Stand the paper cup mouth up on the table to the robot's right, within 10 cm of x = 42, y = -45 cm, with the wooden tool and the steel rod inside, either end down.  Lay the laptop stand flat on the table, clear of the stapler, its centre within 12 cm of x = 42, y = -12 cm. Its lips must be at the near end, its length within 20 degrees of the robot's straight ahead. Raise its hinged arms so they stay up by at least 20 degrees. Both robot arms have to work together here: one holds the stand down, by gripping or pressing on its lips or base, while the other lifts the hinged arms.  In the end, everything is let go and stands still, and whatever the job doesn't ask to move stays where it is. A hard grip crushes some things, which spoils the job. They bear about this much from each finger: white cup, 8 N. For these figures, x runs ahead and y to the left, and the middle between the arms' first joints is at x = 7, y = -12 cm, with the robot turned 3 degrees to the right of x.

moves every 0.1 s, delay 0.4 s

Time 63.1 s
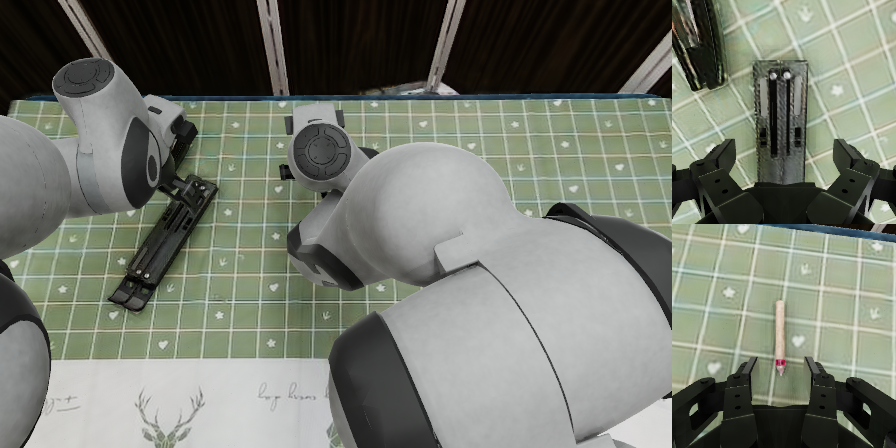C568 R490705363494591541599499515040e526575264 L428699345500600500591500457085e437560256

R495514512
R496514510
R496514508
R496514506
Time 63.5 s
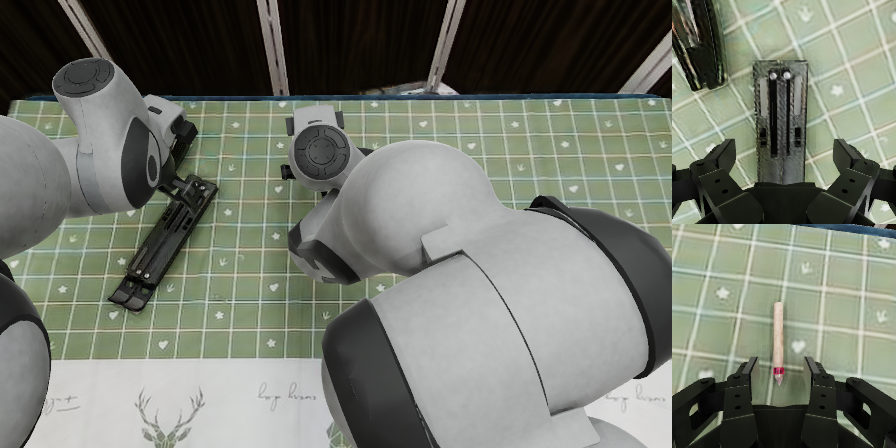C568 R490709365495591541599499515040e525578266 L428699345500600500591500457085e437560256

R496514505
R497511505
R497509505
R497507506
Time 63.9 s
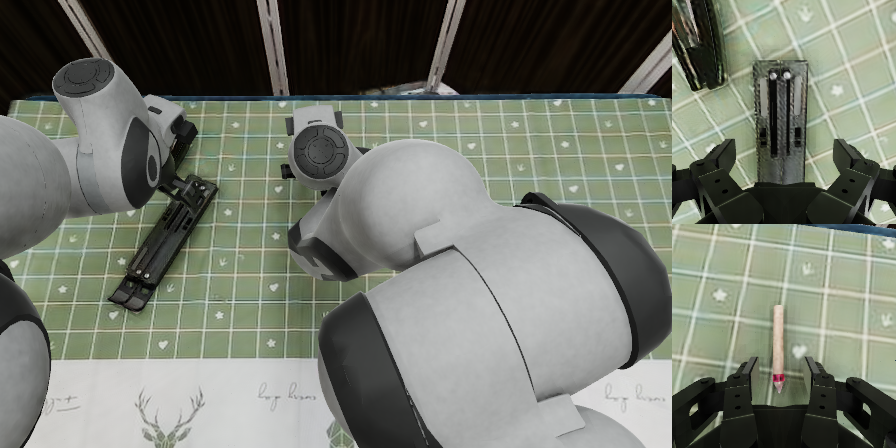C568 R490711367495591542599499515040e525579268 L428699345500600500591500457085e437560256

R497506506
R497506505
R498506504
R498506503
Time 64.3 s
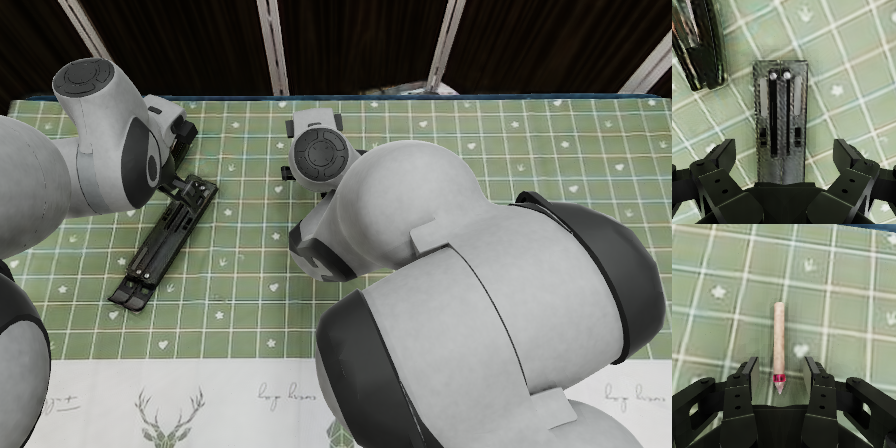C568 R490712367495591541599499515040e524581268 L428699345500600500591500457085e437560256

R498504502
R498501501
hold
R499498499
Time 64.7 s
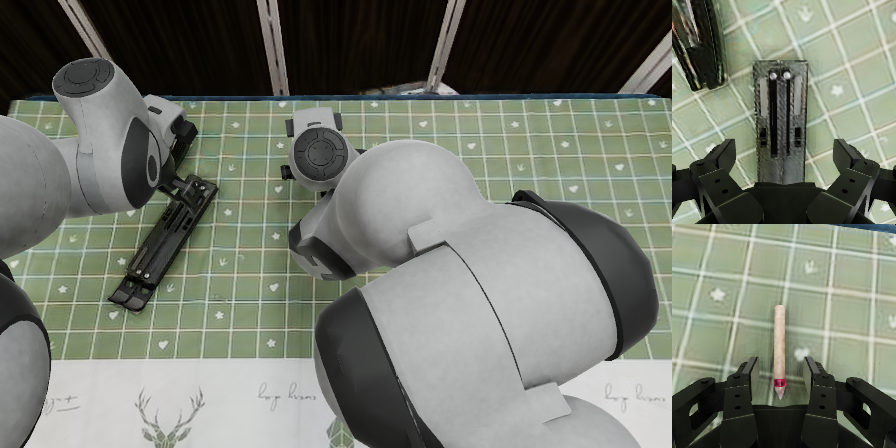C568 R490713368494591542599499515040e524582269 L428699345500600500591500457085e437560256

R500498499
R501499498
R501499498
R501499498
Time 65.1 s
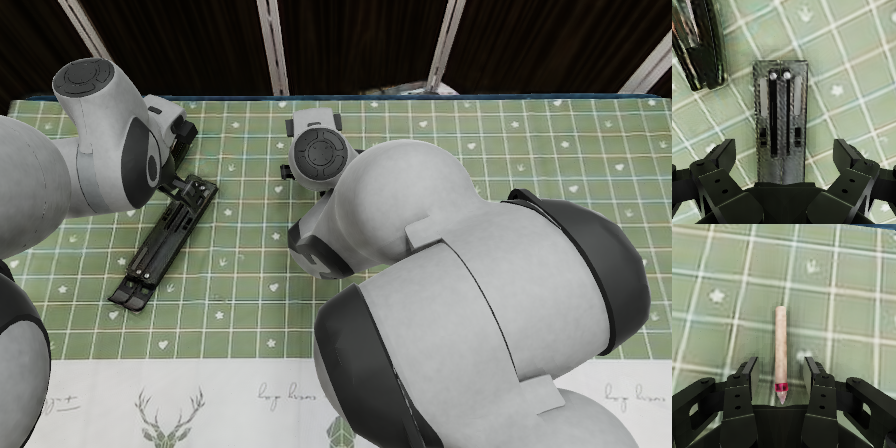C568 R489714368494591542599500515040e524583270 L428699345500600500591500457085e437560256

R501499498
R501499498
R501499498
R501499498500499500460
R501499498500499500460
R501499498500499500464
R501499498500499500473
R501499498500499500483
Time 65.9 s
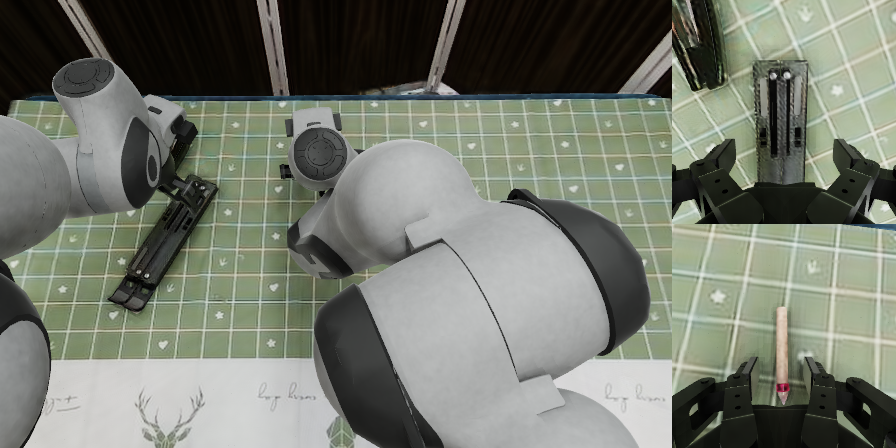C568 R489714368494591542599500514032e524583270 L428699345500600500591500457085e437560256

R501499498500499500491
R501499498500499500491
R501499498500500500491
hold
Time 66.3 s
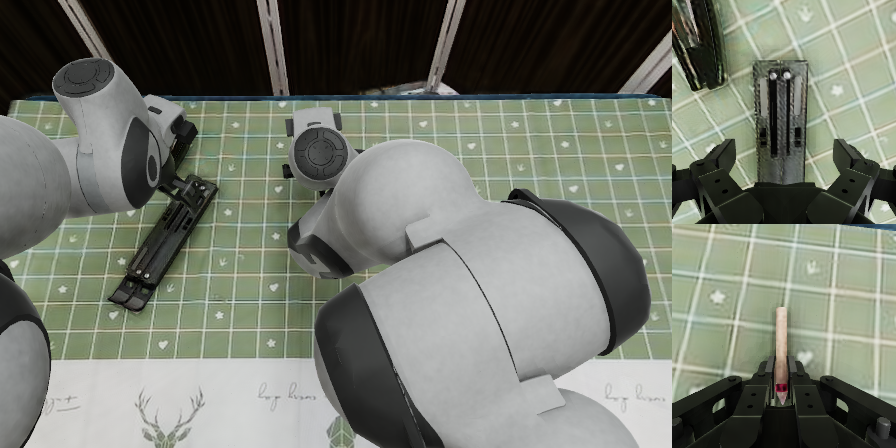C568 R489714368494591542599500515010e524583270 L428699345500600500591500457085e437560256

hold
hold
hold
R502485499 L498513501
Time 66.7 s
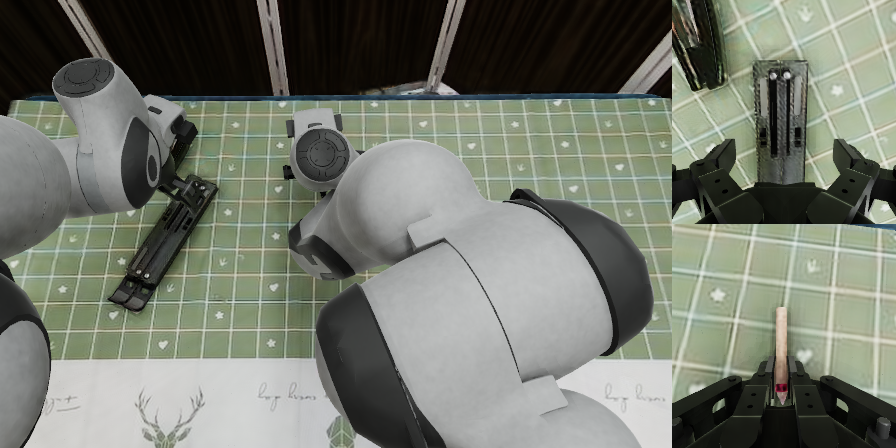C568 R489714368493591542599500515010e524582270 L428699345500600500591500457085e437560256

R505470497499500499491 L497526503
R505471497 L497527503
R515469488493498497491 L498530505
R525471480488497495491 L499530508
R533472474484496493491 L500530509
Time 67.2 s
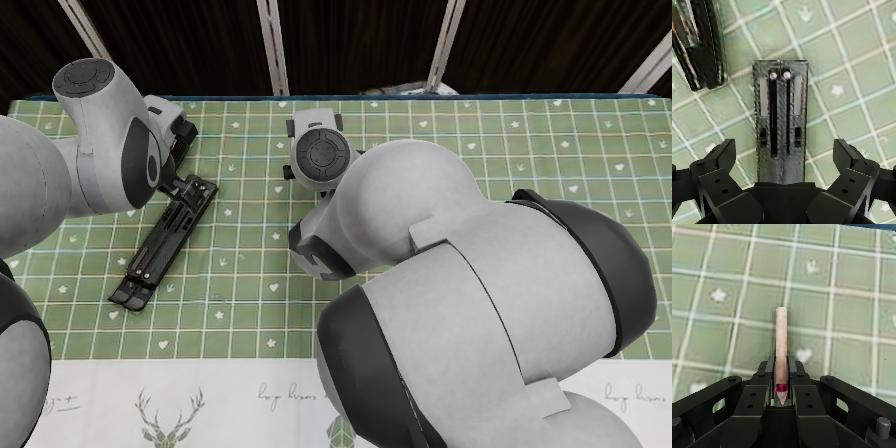C568 R489710368493590543599501515010e526579268 L427701344499600499590500457085e437561258

R538471471483496493491 L501527509503499498500
R538471469482496493491 L501524509503499498500
R537473467482496493491 L501521509503499499500
R527480473486497495491 L501515509503499499500
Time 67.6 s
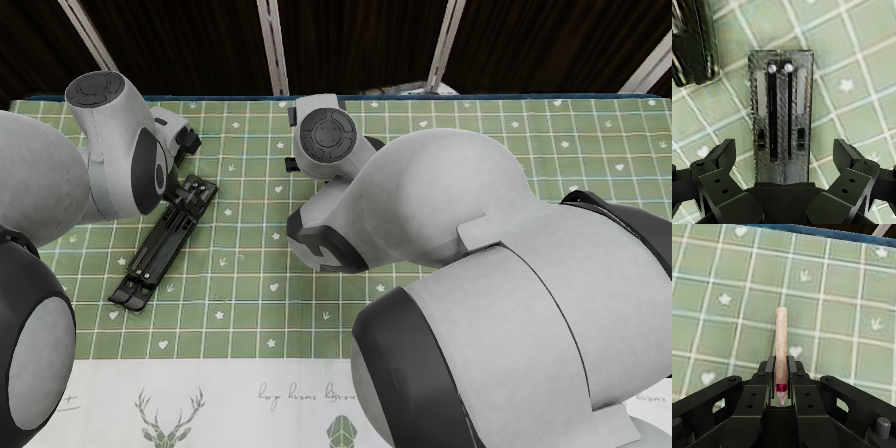C568 R493703365494593535598499518010e533573265 L427707343498600498590501457085e438564261

R526481473486497495491 L501511508503499498500
R528482472485497495491 L501508508503499498500
R532480470483496494491 L501506507503499498500
R526483477487497496491 L501505507503499498500
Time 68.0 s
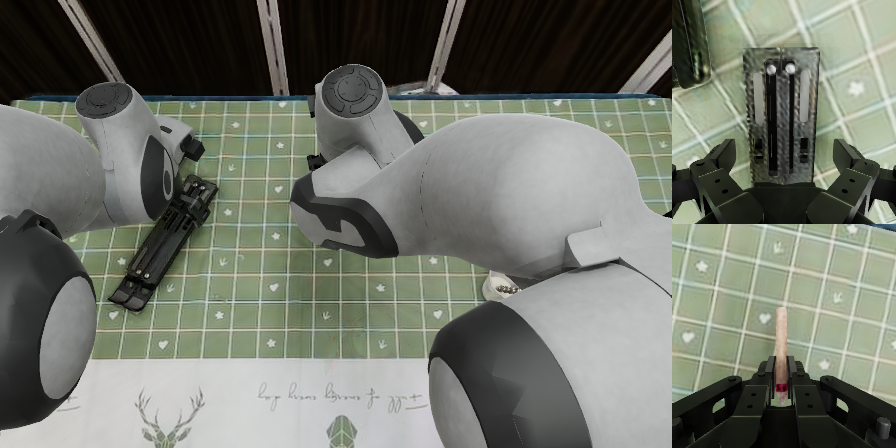C568 R505694357500598519597496523010e542566259 L426712344498600497590501457085e439567265

R528482477486497496491 L501505506503499498500
R530482474485497495491 L501505505503500499500
R534481471483497494491 L500505503
R525484479487498496491 L501503502
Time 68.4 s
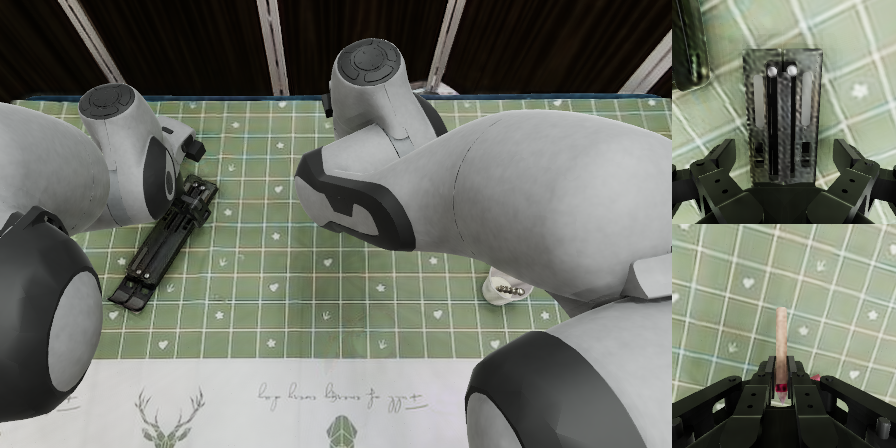C568 R514689350504600506596494528010e545562254 L427713344499600498591500458085e439567266

R526484480487498496491
R528485478485497496491
R533484475483497495491
R526487483487498496491
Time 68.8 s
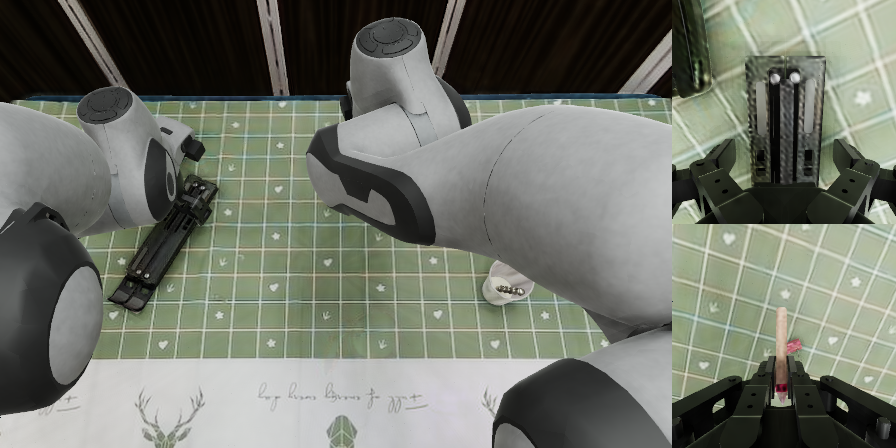C568 R522685343509599494595493532010e547559251 L427714345499600500591501458085e439568267

R528487483487498496491
R532488481486498495491
R538487476484497494491
R531489484488498495491
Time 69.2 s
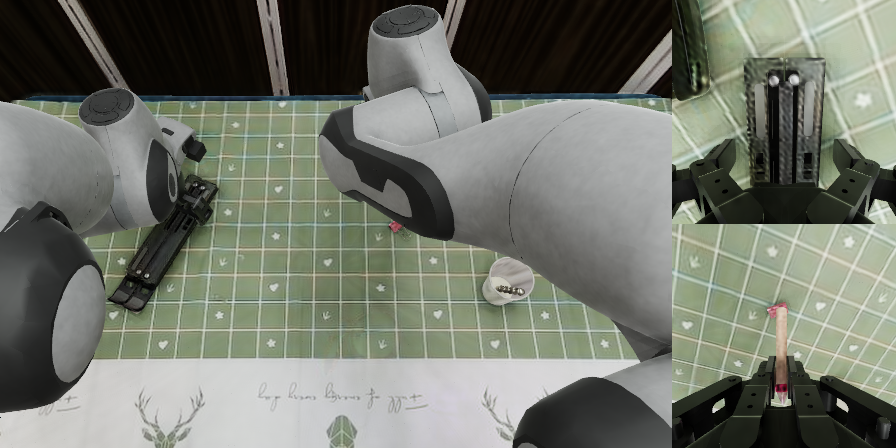C568 R530681336514597481593494536010e548558249 L427714346499600500591501458085e439568267

R534490484487497494491
R537491482486497493491
R542492478484496492491
R534493485488497493491
